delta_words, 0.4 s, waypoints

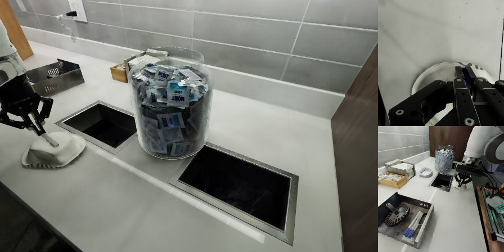R -427 351 418, 0 100 0, 57 0 82, 9. Camera 395, 2 61 79, 100 -3 0

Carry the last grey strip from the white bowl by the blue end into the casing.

R left 4 up 35 away 5 tipaway 0 close 9
